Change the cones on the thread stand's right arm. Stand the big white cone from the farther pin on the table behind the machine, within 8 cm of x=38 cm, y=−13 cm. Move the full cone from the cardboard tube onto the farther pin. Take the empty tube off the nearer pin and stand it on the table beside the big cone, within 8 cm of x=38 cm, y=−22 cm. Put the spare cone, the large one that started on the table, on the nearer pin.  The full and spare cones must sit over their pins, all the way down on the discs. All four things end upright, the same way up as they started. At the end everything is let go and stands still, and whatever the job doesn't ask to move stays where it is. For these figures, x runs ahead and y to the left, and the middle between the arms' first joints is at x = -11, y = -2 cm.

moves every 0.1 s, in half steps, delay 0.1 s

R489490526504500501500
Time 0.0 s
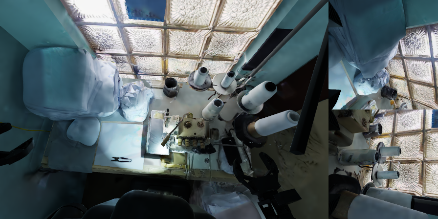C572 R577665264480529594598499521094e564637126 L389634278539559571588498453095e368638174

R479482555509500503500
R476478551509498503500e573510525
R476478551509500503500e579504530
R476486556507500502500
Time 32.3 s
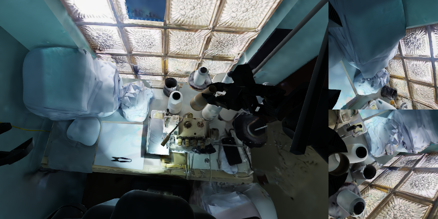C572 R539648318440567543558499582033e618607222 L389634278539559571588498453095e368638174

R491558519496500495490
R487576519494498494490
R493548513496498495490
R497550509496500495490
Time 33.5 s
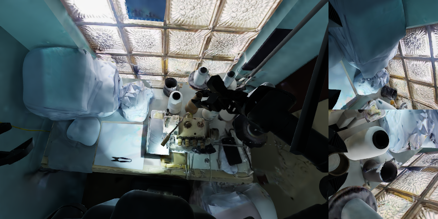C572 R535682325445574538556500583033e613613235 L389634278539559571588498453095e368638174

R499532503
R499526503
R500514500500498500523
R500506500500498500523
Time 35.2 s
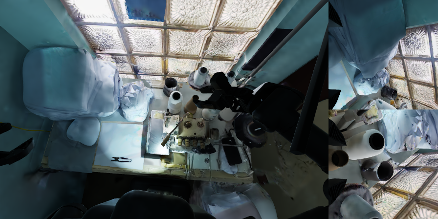C572 R536675325445574538556499583055e614611234 L389634278539559571588498453095e368638174

hold
hold
R510496499500510500522
R522492497500520500522
R532488494500528500517
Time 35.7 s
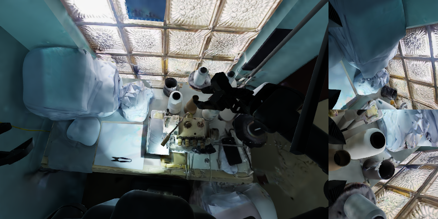C572 R538675324446574540560500580065e615611232 L389634278539559571588498453095e368638174

R534488494500532500507
R536488493502532499500
R536488493502532499500
R537490492500532500500
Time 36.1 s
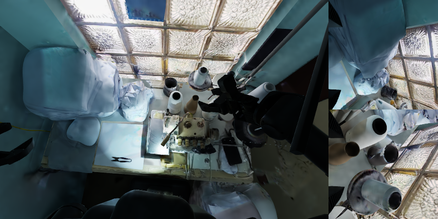C572 R545673323457575551577500564077e617612227 L389634278539559571588498453095e368638174

R536490493500532500500
R535494491502532499500
R533496492502530499500
R518500492500518500500
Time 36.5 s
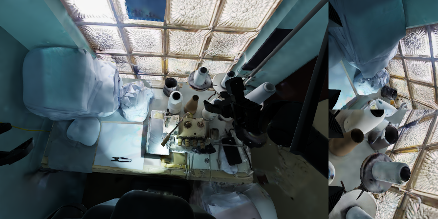C572 R553672321471574560590500544077e619613222 L389634278539559571588498453095e368638174

R515504493500516500500
R517506493500520500500
R518508490500518500500
R512506492500512500500
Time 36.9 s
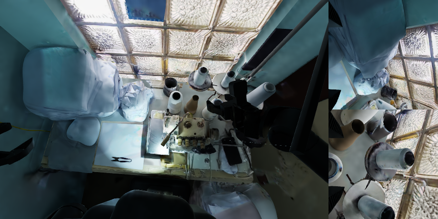C572 R556672320479574564595500531077e620614219 L389634278539559571588498453095e368638174

R511506495500510500500
R509506495500510500500
R509508495498510501500
R509508495498510501500
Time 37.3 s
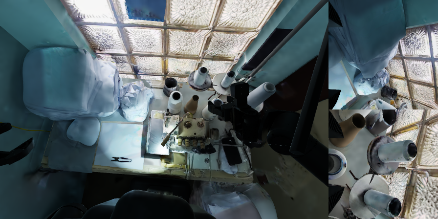C572 R558673319484574565597499525077e621614218 L389634278539559571588498453095e368638174

R509506495500510500500
R505504496
hold
hold
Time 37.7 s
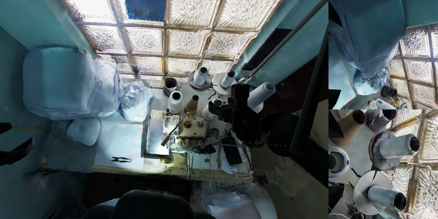C572 R560674319487574566598500519077e621615217 L389634278539559571588498453095e368638174

hold
R501522502
R499544504
R495560504
R495560506
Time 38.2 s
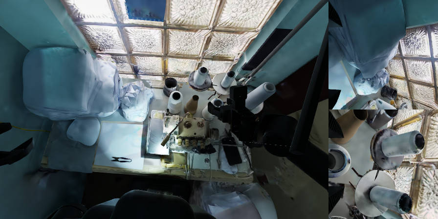C572 R560679319488574566598500519077e621616218 L389634278539559571588498453095e368638174

R499548504
R499536503
R499518503500500500460
R500508500500500500460
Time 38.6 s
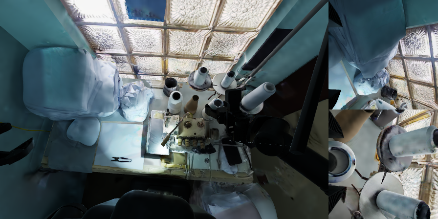C572 R559688320488574566598500519074e620618220 L389634278539559571588498453095e368638174

R501500502500500500460
R501500502500500500460
R501500502500500500460
R501500502500500500460
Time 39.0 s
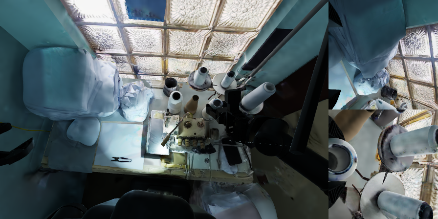C572 R559688320488574566598500519062e620618220 L389634278539559571588498453095e368638174

R502486499500496500490
R503470497502492499490
R510438493504486501490
R515412487504480501490
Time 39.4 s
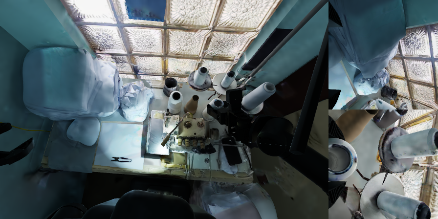C572 R560685319484575564597500523062e621617218 L389634278539559571588498453095e368638174

R522394485507478502490
R526390481509478501490
R535390478509478501490
R535390477509478501490
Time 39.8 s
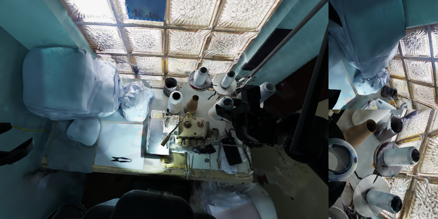C572 R563670314474574562593501538062e623615209 L389634278539559571588498453095e368638174

R538402480509482501490
R536414482509484501490
R525450492507492502490
R509476501
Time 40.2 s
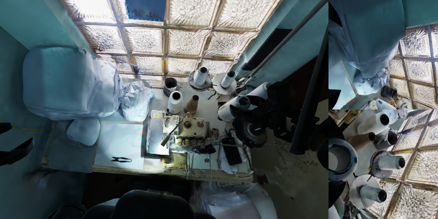C572 R570651308463571560585500552062e623614201 L389634278539559571588498453095e368638174

R500494500
R500496500
R501496502
R499496503
R499496503
hold
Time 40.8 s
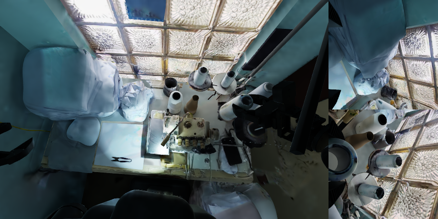C572 R571649308463570561585500552062e623615200 L389634278539559571588498453095e368638174

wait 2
R512478490500494500490
R524456482502488499490
R540438479504488501490
R544438474503488503490
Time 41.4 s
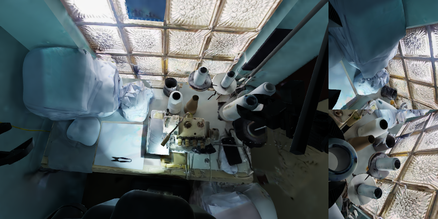C572 R573644305459570558582500558062e623615199 L389634278539559571588498453095e368638174

R550440472503488503490
R550442472503490501490
R551448469500492500490
R553452469499492498490
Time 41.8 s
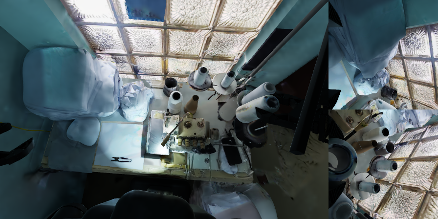C572 R583632299453569555576500565062e623616195 L389634278539559571588498453095e368638174

R553466469497494499490
R545478471496496499490
R539488477495498497490
R527492485
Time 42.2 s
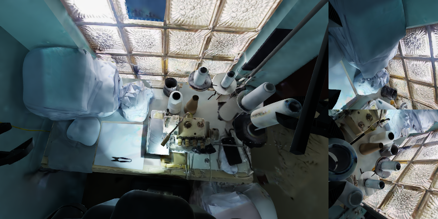C572 R592626293452571551572500569062e623616192 L389634278539559571588498453095e368638174

R521498487
R521500485497500499490
R521500487
R516500491497500499490
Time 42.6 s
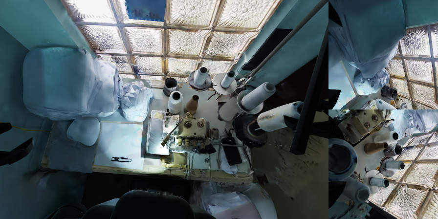C572 R596625291453572550572499569062e623617191 L389634278539559571588498453095e368638174

R514502491
R510502493497500499490
R513502494
R511500495
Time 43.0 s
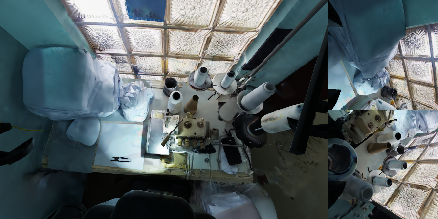C572 R598624289453574549572499570062e623617190 L389634278539559571588498453095e368638174

R512502492496502501490
R509502495
R504502499
hold
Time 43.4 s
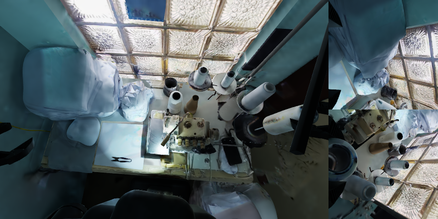C572 R600624288454574548572500569062e623617190 L389634278539559571588498453095e368638174

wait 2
R499514503
R495526506
R497530503
R500526500
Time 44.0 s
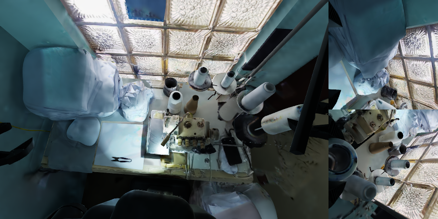C572 R600627289454574548572500569062e623618190 L389634278539559571588498453095e368638174

R499530498
R499536498
R499552498
R499564498
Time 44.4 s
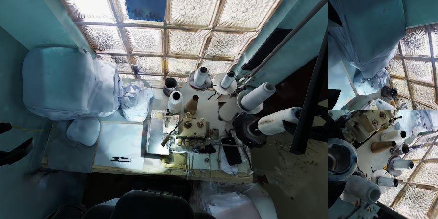C572 R600633289454574548572500569062e623620187 L389634278539559571588498453095e368638174

R499570496
R499568496
R499552496
R497538497
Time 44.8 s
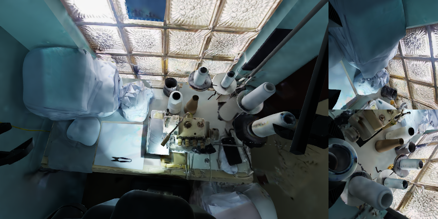C572 R600646289454574548572500569062e622623182 L389634278539559571588498453095e368638174

R497526499
R497524499
R499514498500500500524
R499508498500500500524
